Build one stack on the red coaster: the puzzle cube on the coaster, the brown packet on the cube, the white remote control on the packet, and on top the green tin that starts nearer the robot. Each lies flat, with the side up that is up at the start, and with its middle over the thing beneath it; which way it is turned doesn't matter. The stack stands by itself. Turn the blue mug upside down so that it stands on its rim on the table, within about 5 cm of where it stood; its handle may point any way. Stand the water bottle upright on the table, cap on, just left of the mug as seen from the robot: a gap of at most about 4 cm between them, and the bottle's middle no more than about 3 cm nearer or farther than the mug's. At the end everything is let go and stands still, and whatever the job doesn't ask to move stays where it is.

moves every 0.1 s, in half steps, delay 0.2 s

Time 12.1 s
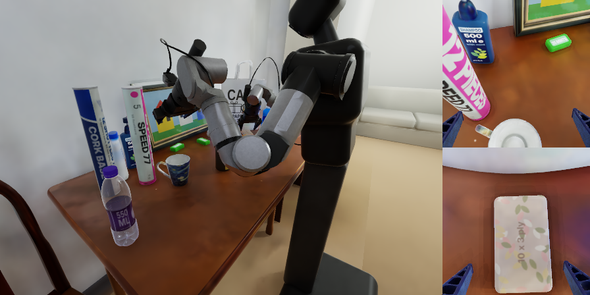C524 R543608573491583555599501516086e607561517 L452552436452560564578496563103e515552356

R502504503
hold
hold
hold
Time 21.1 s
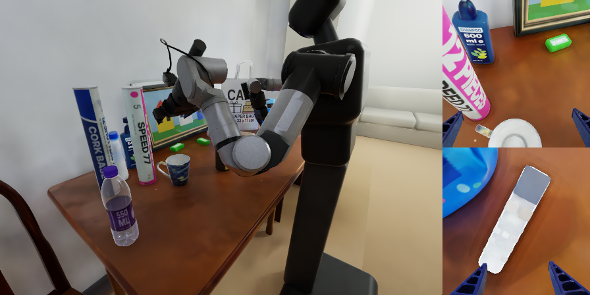C524 R572604553542590508526496404059e609530541 L452552436452560564578496563103e515552356

R520524510506520491500e487486502
R510510510506510495500
R504502502
hold
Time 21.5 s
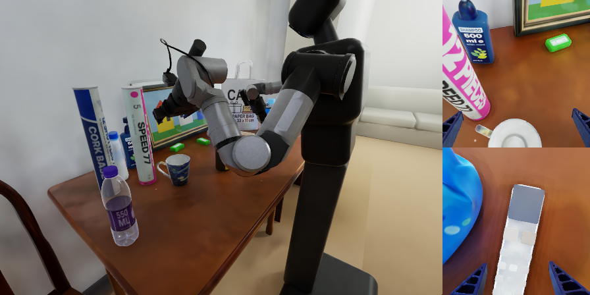C524 R576609555550587504508500400059e606529541 L452552436452560564578496563103e515552356

hold
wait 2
R501506502
R503512500
R503512500
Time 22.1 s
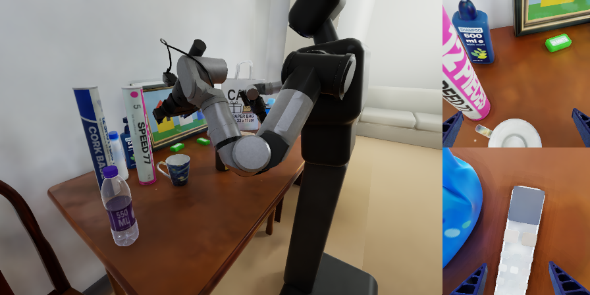C524 R576609555550587505508501400059e606529541 L452552436452560564578496563103e515552356

R503512500e496482505
R503516500e495478506
R505510506
R504510502500498500500
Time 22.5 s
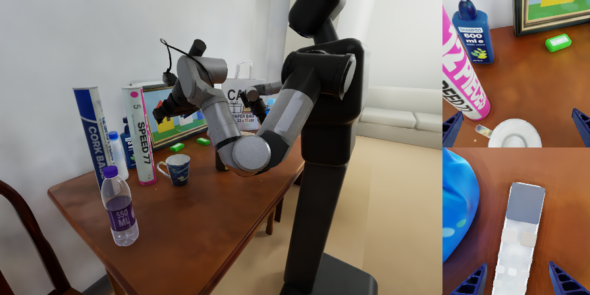C524 R576612555549587504508500400059e605528541 L452552436452560564578496563103e515552356

R503512500
R504512499
R502512499e491486501
R502514499e488486501
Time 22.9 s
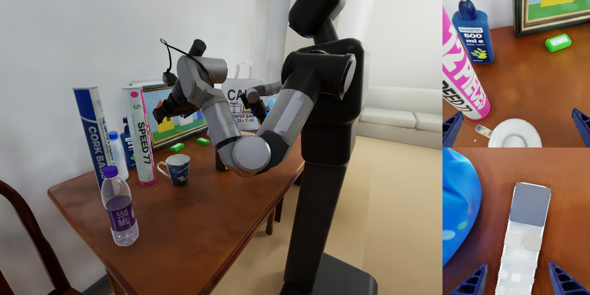C524 R577614555549587505509501400059e605527541 L452552436452560564578496563103e515552356

R505508506
R504506502
R500502500
hold
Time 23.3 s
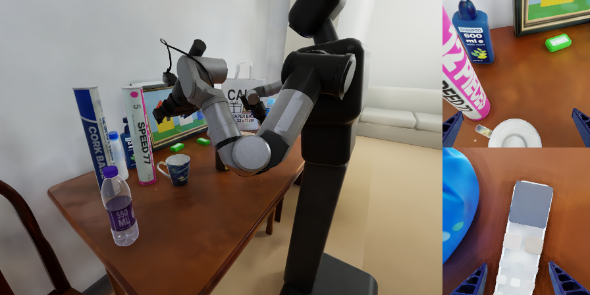C524 R577616555549587505509501400059e604526541 L452552436452560564578496563103e515552356

hold
R500502500499500498460
R500502500499500498460
R499500498500500500460
R500498500500500500464
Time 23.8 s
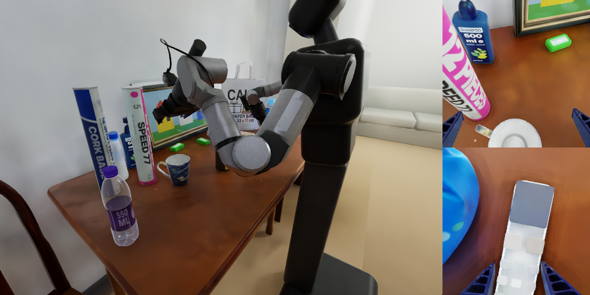C524 R578616555550587505509500400036e604526541 L452552436452560564578496563103e515552356

R500500500500500500465
R500500500500500500465
R499488498
R500476497
R496450495
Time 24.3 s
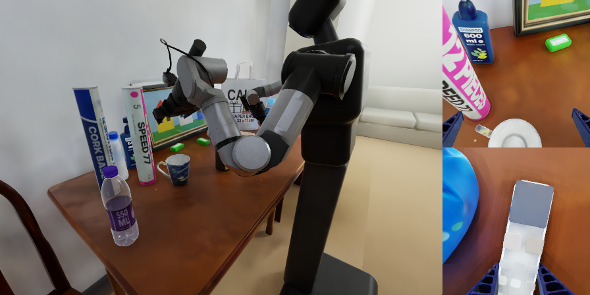C524 R578615555550586505509500400035e604525542 L452552436452560564578496563103e515552356

R495430494
R481426487500490503490e498446511
R469432478500480503490e485446506
R446448467501460502490
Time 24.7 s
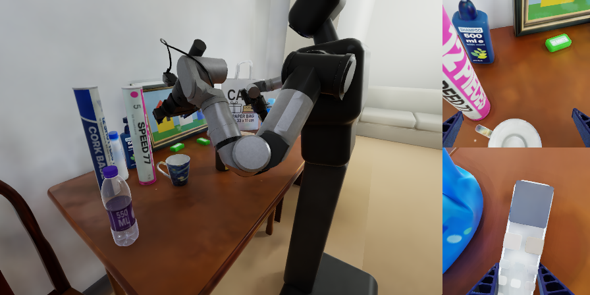C524 R577603553550587505511500401035e604519543 L452552436452560564578496563103e515552356

R428462459502446499490
R415470448500438500490
R412472448500436500490e431470473
R411474449500436500490e429464467
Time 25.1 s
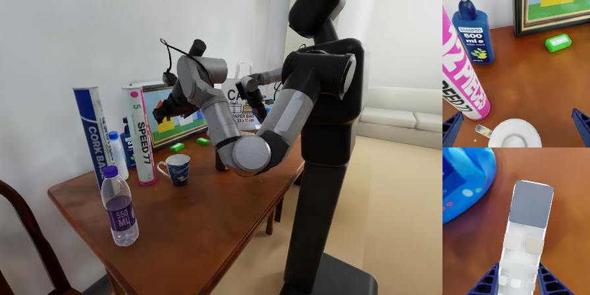C524 R563594545545587522545500411035e595513541 L452552436452560564578496563103e515552356

R410474452503436500490
R416480452501438502490
R419486450500438500490
R433506460501448502490e458480469
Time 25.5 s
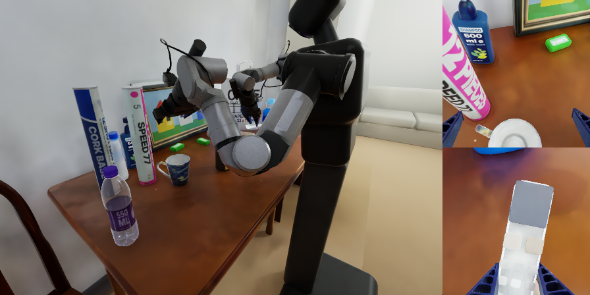C524 R545589535530587540581500441035e583508535 L452552436452560564578496563103e515552356

R446524467501454502490e467484472
R471524484502468499490
R483520487500482500490
R492512496500492500490
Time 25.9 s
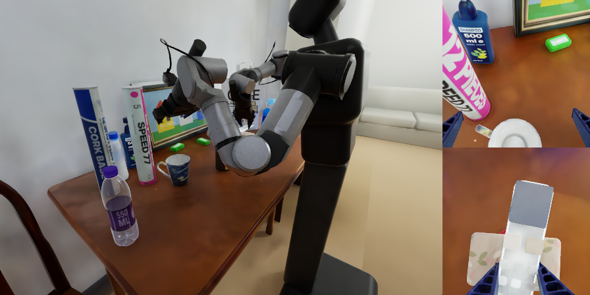C524 R533592528515587548595500470035e576506530 L452552436452560564578496563103e515552356

R499506496
hold
hold
R500508500
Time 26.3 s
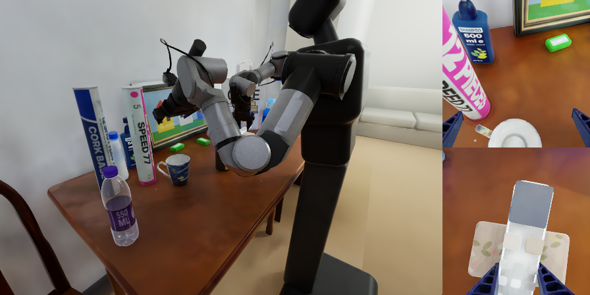C524 R533593527513587548596500473035e575507529 L452552436452560564578496563103e515552356

R500514500
R500514500
R500512500
R500510500e494490495
R500510500e494488495
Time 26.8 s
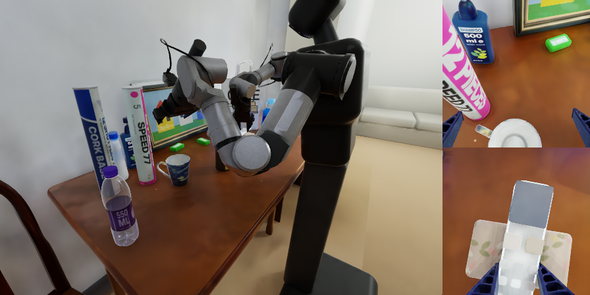C524 R533596527513587548596500474035e575508528 L452552436452560564578496563103e515552356

R498504504
hold
hold
hold
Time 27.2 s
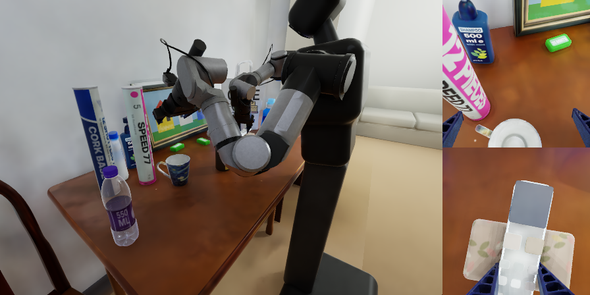C524 R533597527513587548596500473035e574507528 L452552436452560564578496563103e515552356

hold
R500502500500500500523
R500500500500500500523
R500500500500500500520
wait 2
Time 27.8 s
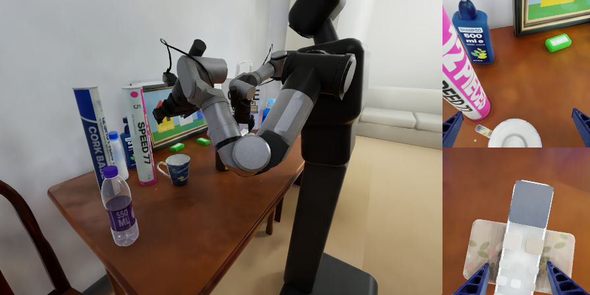C524 R533597527513587548596500473057e574507528 L452552436452560564578496563103e515552356

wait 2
R499488498
R499474498
R486456498501492502500
R474446499500486503500
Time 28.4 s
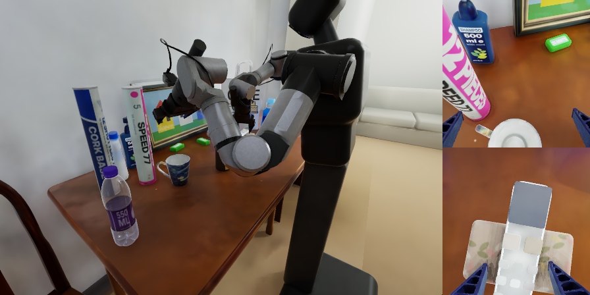C524 R533595528514587548596500473058e574505528 L452552436452560564578496563103e515552356

R439468505499468506511
R411496513500450507511
R393520519503440508511
R382532524506436508506
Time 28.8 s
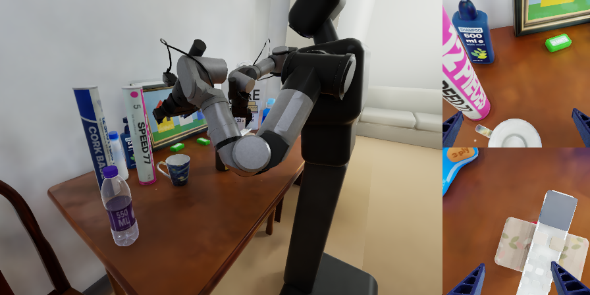C524 R521589529499587550600503497068e573503527 L452552436452560564578496563103e515552356

R382538524510436507500
R380536526516438508500
R386538524519440509500
R393542523521442509500
